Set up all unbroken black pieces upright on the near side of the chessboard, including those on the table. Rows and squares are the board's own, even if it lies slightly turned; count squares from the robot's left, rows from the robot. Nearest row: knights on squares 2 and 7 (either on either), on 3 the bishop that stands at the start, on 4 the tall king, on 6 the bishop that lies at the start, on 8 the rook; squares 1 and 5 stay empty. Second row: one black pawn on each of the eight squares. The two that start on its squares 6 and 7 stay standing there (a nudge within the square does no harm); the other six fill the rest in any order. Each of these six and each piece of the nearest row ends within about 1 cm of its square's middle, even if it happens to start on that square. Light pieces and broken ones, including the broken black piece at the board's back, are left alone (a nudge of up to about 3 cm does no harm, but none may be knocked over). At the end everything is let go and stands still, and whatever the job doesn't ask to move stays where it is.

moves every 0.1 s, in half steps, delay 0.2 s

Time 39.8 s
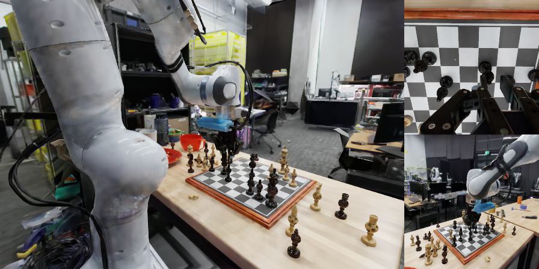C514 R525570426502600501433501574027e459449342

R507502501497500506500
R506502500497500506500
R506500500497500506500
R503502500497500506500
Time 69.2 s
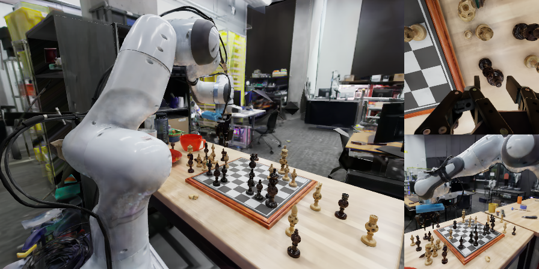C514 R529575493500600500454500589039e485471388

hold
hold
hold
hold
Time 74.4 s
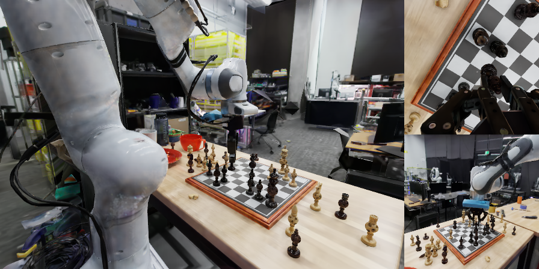C514 R529566418501600498525502597020e457449339

R504526504504506501490
R506522506503506503490
R506520509503506503490
R507518510503506503490
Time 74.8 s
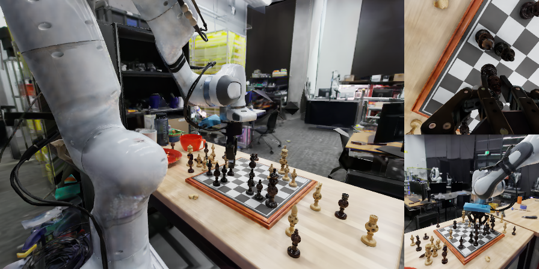C514 R528571417501600499527501596020e457449339

R507518510503506503490
R507516510
R507512510
R508506511
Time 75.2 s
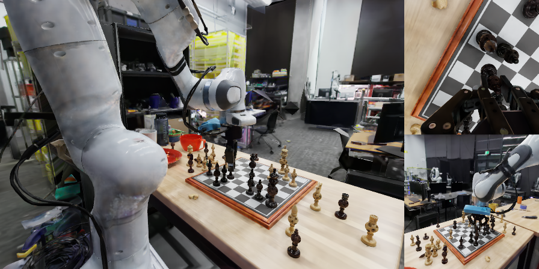C514 R528574416501600499529501596020e458449340

R508502511
R508500511
R507498513
R507498513
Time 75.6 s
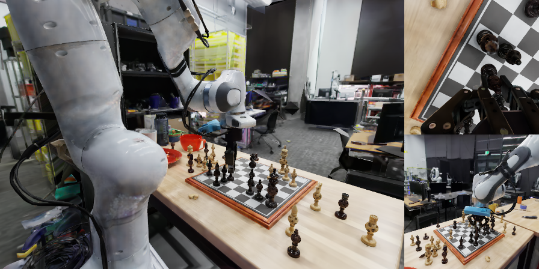C514 R528575416501600499530501596020e459449340

R506498511
R507498510
R506498509
R504498507
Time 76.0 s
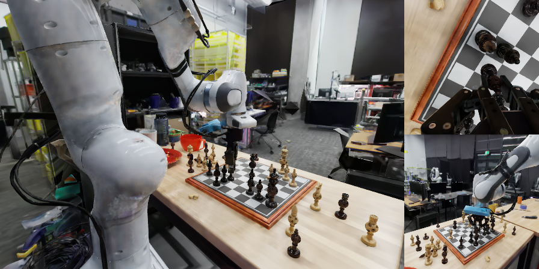C514 R528575417501600500531500595020e459449341

hold
hold
hold
R499498496
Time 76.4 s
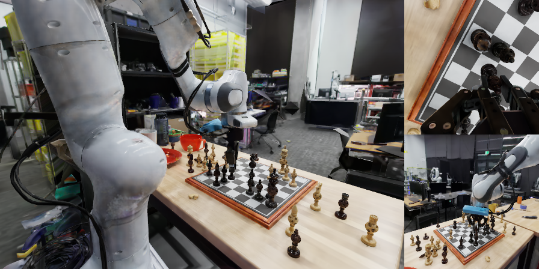C514 R529575418500600500531500595020e460449342

R497498497
R496498496
R497498497
R496498496
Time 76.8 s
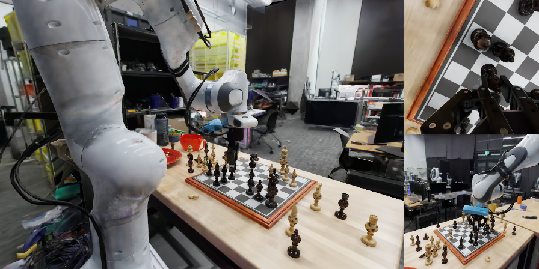C514 R529575418500600500531500595020e460449342

R496498496
R496498496
R497498497
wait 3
R501514499
R503532497
R503536497
R504538499
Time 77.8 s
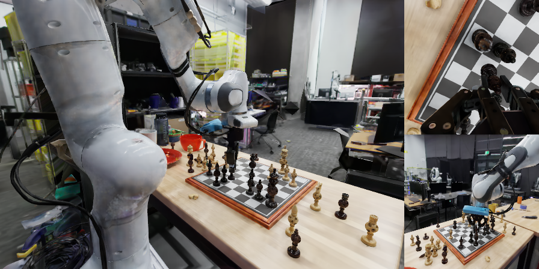C514 R529575418500600500531500595020e460449342

R507532504
R508524506
R508520506
R508516506
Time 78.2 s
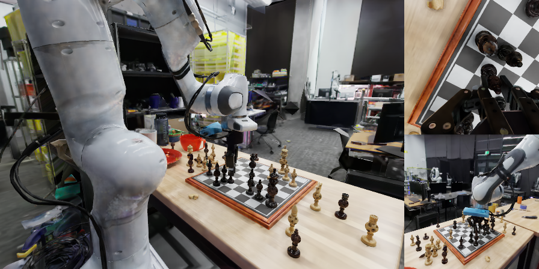C514 R528578417499600498531502595020e461449344

R508516506
R508516506
R507518504503500497514
R504516501501500499514
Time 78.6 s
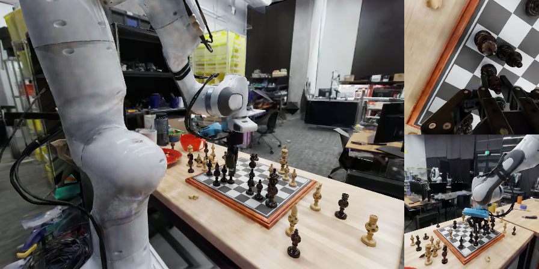C514 R528579417499600499531501595020e461449344

R506486500500500500514
R508458500500500500507
R540422500
R568394498
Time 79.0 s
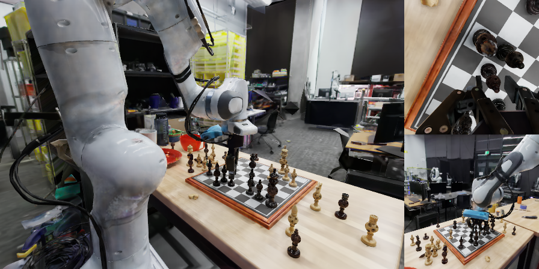C514 R529581418500600500531500595034e462449345

R581398493499500501505
R576418492496500501505
R562444492
R544464496494498503500
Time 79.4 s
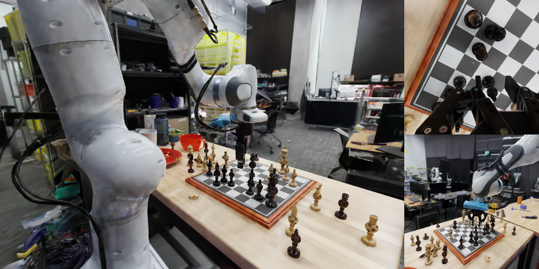C514 R538569418501600502531498595038e461449343

R528492497494498503500
R520510497494498503500
R513520496493500504500
R511520497494500503500
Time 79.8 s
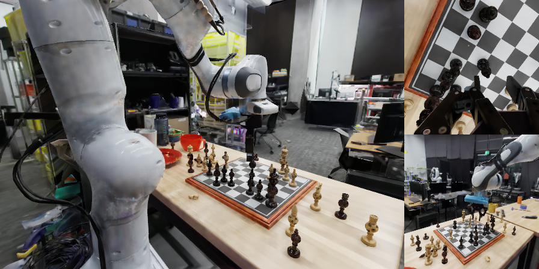C514 R545564418502600502531497595039e463449343

R513518499
R514516500
R516514502
R514512503
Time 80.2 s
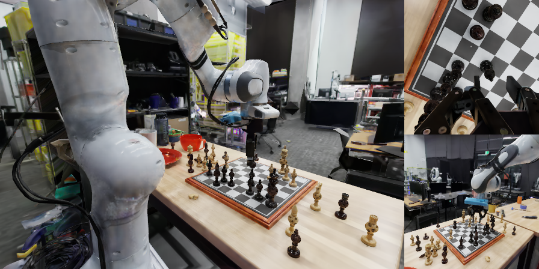C514 R545568417500600500531500595039e465450345

R513508501
R511504503
R510500501
R510496501
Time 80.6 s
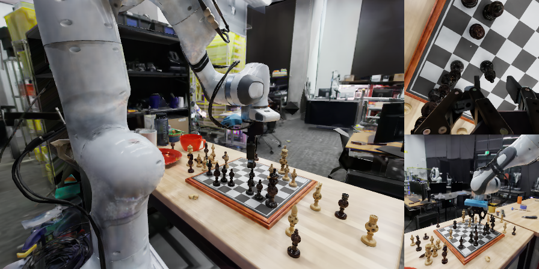C514 R545570417499600500531500595039e466450347

R510496501
R510496501
R510496501
R507498501
R504498499
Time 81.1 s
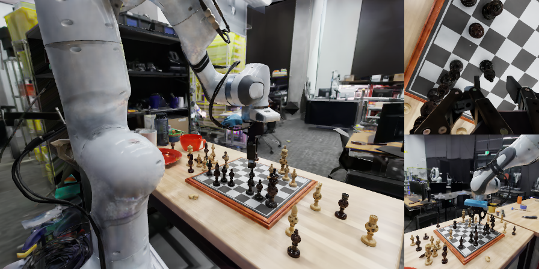C514 R546570417500600500531500595039e467450347

hold
hold
hold
hold
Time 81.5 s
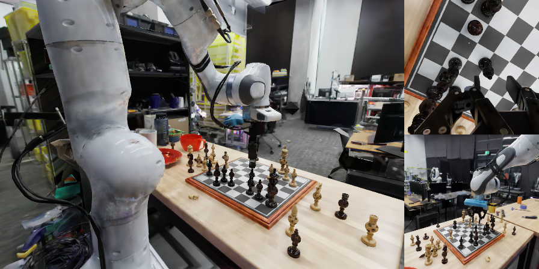C514 R547570417500600500531500595039e467450347

hold
R497524500
R497548500
R499562499
R500568500
R500554500
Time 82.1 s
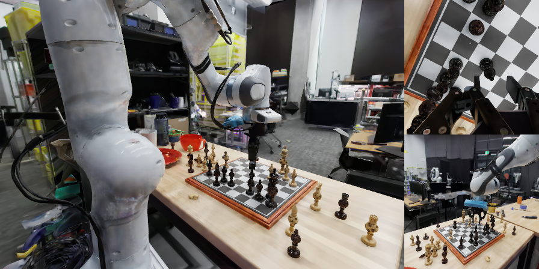C514 R547572417500600499530501595039e468450348

R499538501
R497520500
R497508500
R497504500
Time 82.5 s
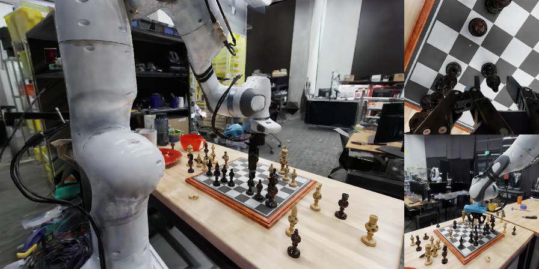C514 R547580417499600498530502595039e472451352

R497502500
R496502499503500497490
R496504499503500497490
R496504499503500497464
R494502497501500499471
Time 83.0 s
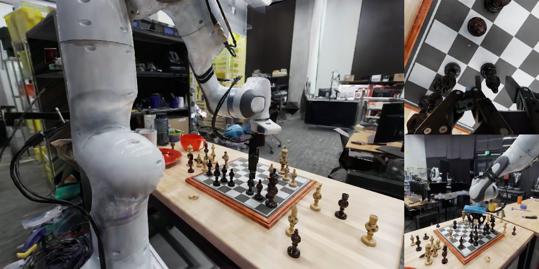C514 R548581417499600498530502595033e472452352

R494476497501500499474
R494452497500500500480
R473416484500500500480
R452388469499500501480
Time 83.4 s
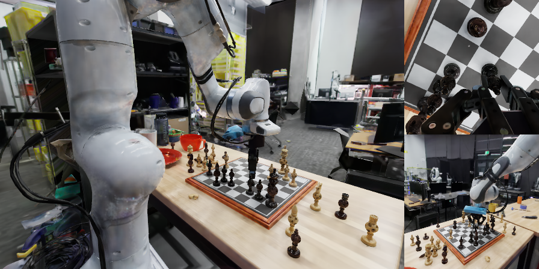C514 R548581418501600500530500595020e471451351

R437394459
R432412454
R434438456
R446464463
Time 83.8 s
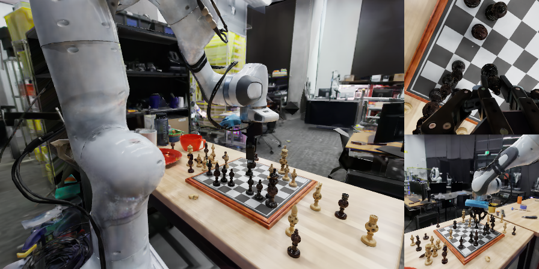C514 R544569416501600501530499596020e464450344

R462490473
R473508481496504501490
R482518487494504503490
R487520493
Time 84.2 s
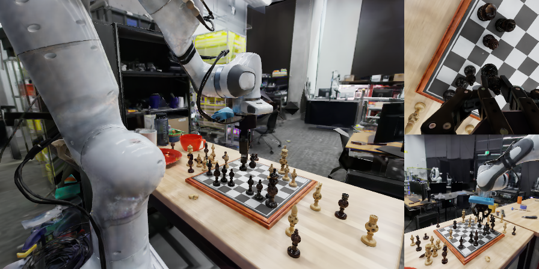C514 R537564411501600501529498596020e456449337

R493518499
R497518500
R500520503
R500520503
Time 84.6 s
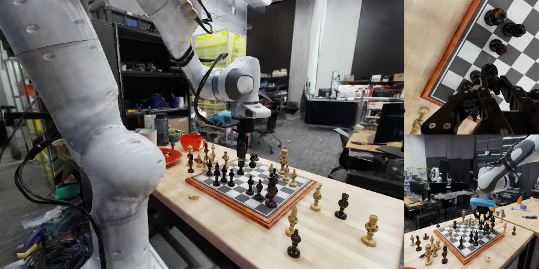C514 R535566409499600500529500596020e456449336

R501516504
R503510506
R503504506
R504502507
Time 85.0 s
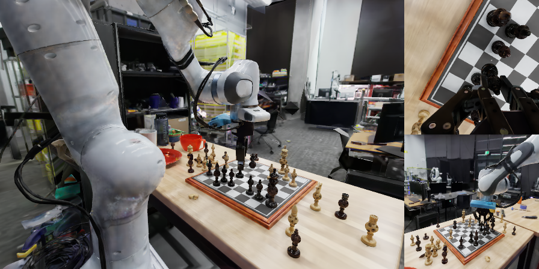C514 R535569409499600500529500596020e456449337

R504500507
R504500507
R503500506
R504500504
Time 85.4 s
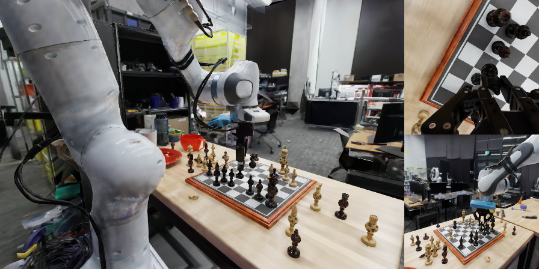C514 R534569409500600500529500596020e456449337

R506500503
R507498501
R507498499
R504498499
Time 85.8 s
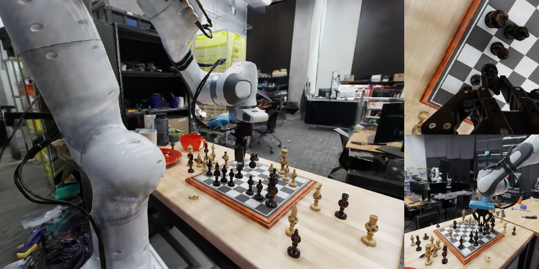C514 R534569410500600499530501595020e457449338

hold
hold
hold
hold
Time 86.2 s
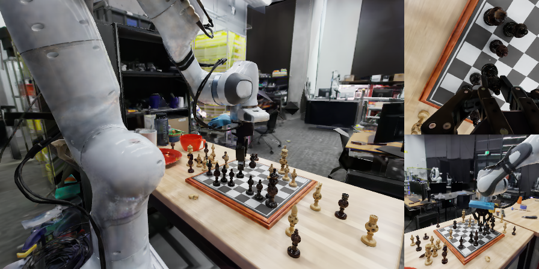C514 R535569410500600499531501595020e457449339

R503524497
R504550496
R506564497
R503570497
R500554497
R499538496
R499520496
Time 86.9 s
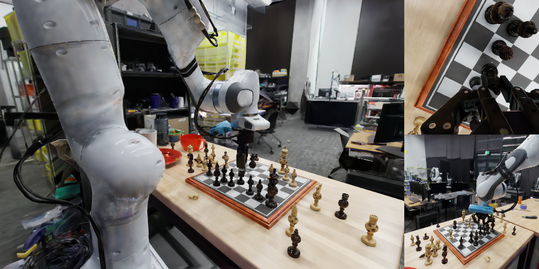C514 R536577410500600498531502595020e461449342

R499510496
R497504497
R496504496
R496504496
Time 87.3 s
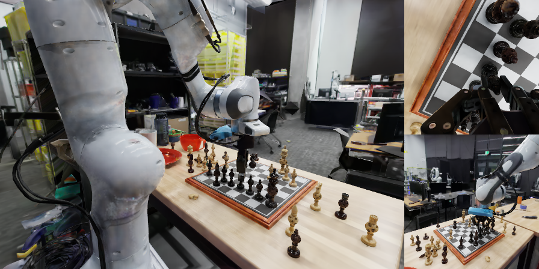C514 R536580410499600498531502595020e463450344

R496506496
R496506496503498497514
R496506496501498499514
R499482496501498499514
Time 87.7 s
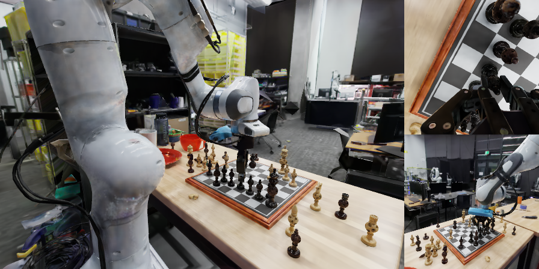C514 R536580410500600499531502595020e463450344

R499458496503498500507
R510422482503492500500
R521390465501486501500
R537374438500480503512
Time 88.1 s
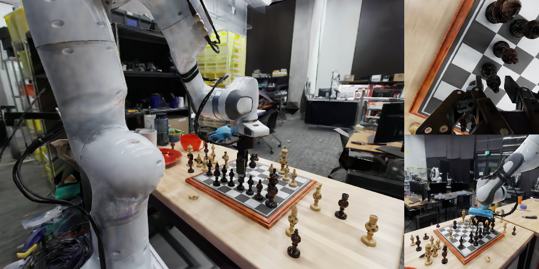C514 R536579410501600499531500595034e462449343

R550372420500476503512
R559384406500474503509
R561396400499472504500
R551420413499474504500
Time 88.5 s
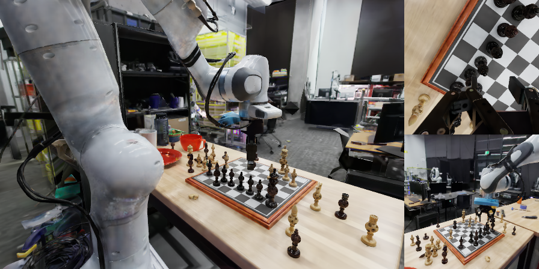C514 R543564403502600500523500597046e456449336

R540440430499478504500
R529460446499482504500
R517472463497486506500
R507490476497488506500
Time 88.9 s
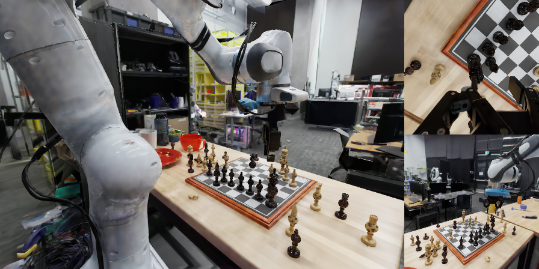C514 R553553390502600500513499599046e453450331

R502504484499490504500
R499512490499492504500
R499518490499492504500
R500522492499492504500
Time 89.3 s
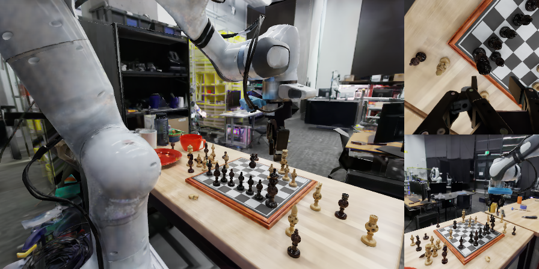C514 R555551387502600500509500600046e453450331

R500524492500494503500
R501524493500494503500
R501520496501494501500
R503514497
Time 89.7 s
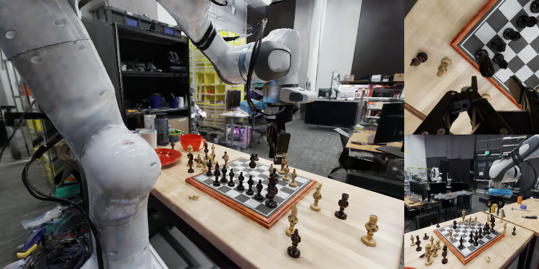C514 R555554386501600499507501600046e454450332

R501508499
R501504499
hold
hold
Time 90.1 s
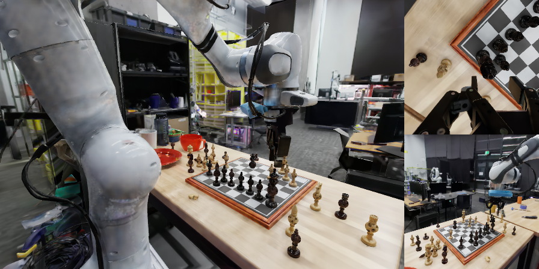C514 R555556386500600499506501600046e455449332

hold
hold
R497502503
R496500504
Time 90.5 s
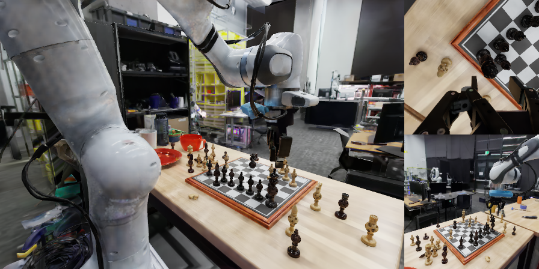C514 R555556385501600499505501600046e455449332

R497500506
R499498504
hold
hold
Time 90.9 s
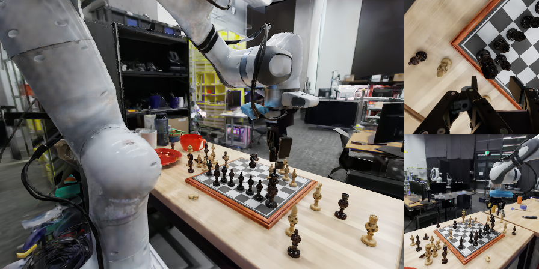C514 R555556385500600499504501600046e455449332

hold
R499510501
R499520504
R497548503
R499572501
R499578501
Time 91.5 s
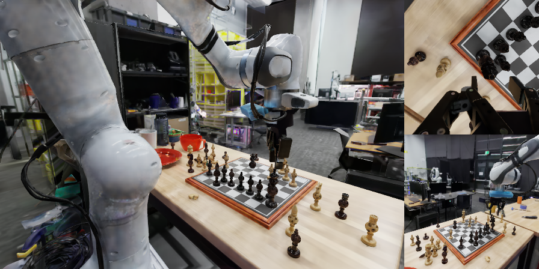C514 R555557386501600500504500600046e456449332

R501574501
R500554503
R501534504
R501518504
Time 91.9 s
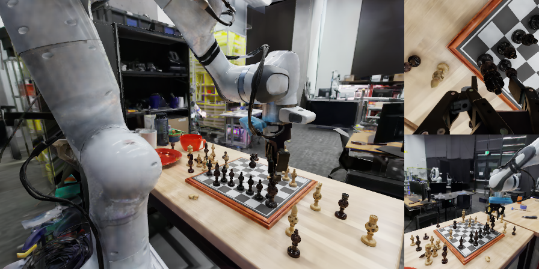C514 R555567385501600499504501600046e459449335

R501508504
R500504503
R500504503
R500504503501500501490
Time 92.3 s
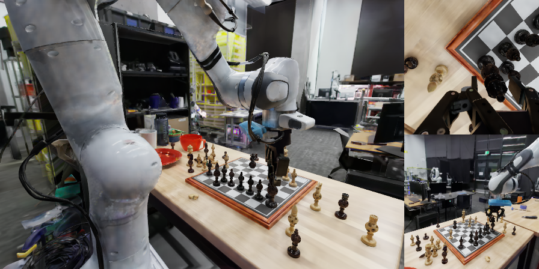C514 R555570385501600499505501600046e461449336

R500506503501500501490
R499506501501500501460
R500504500500500500464
R500478500500500500467
R500454500500500500473
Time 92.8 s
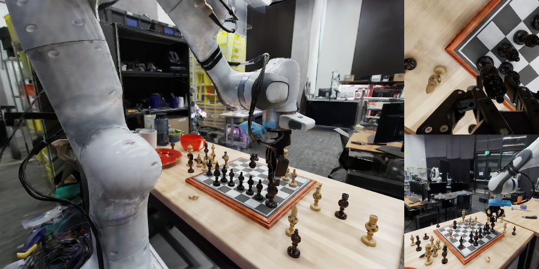C514 R555570386500600500505500600030e461449336

R499410501500500500473
R494372500499500501473
R470358513
R448360527
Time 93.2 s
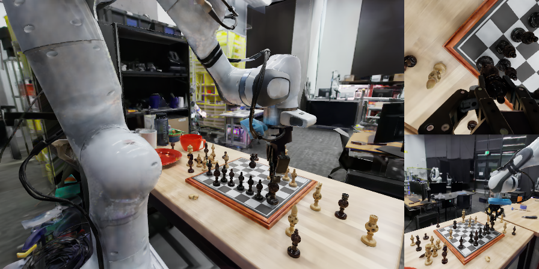C514 R556566386501600500505500600027e460449335

R423396539
R412428548
R406452547496506501490
R428472532496506501490
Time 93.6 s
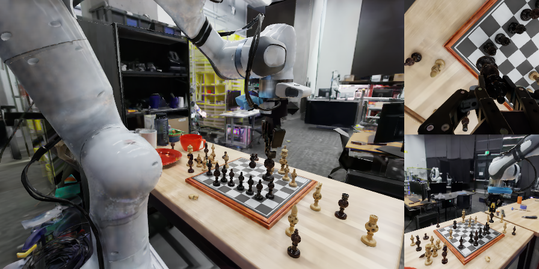C514 R551549391501600501502499600027e452450330

R426480528496508501490
R422484529496508501490
R412484536496508501490
R426484525496506501490
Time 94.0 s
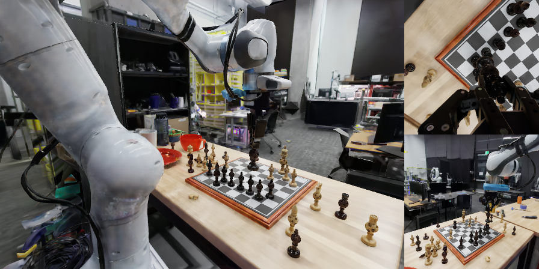C514 R541545399501600502502498600027e447451327

R425490526496506501490
R429494522496508501490
R429498522496508501490
R435498519494508500490
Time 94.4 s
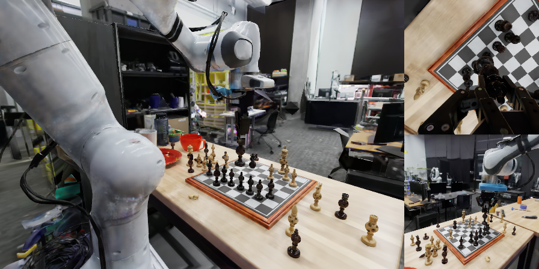C514 R532545406500600502501498600027e445451326

R450506510494508500490
R466512500496508499490
R476518493496508499490
R484518493497508500490
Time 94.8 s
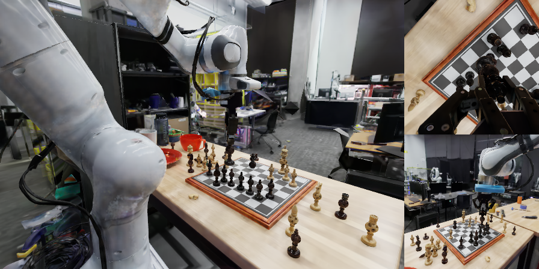C514 R524546411500600501502499600027e443452325

R487516496499508499490
R489516500500506497490
R490516501499506496490
R490516501499506496490
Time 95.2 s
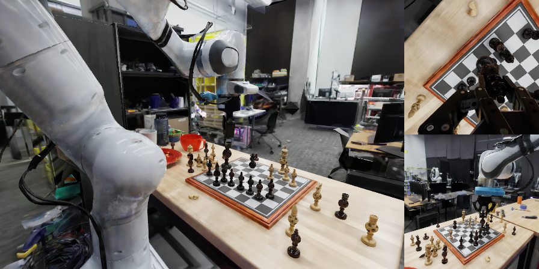C514 R522549410499600500502500600027e443452325

R490510501497506497490
R493506501497508497490
R496500501499508499490
R497500503499508499490
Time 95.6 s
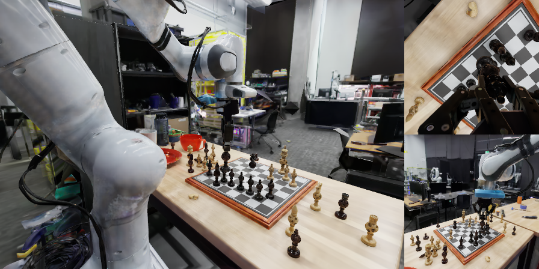C514 R521552410499600500502500600027e443452325

R497498500499506499490
R497498500497506497490
R497498500497506497490
hold
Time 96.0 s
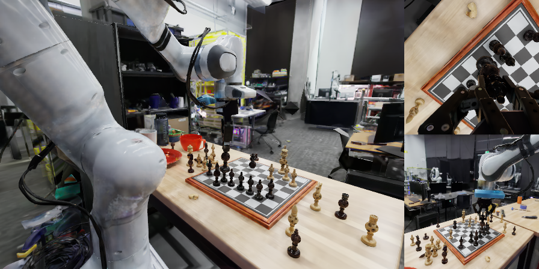C514 R521552410499600500503500600027e443452325

hold
R504498496
R506498494
R506498494
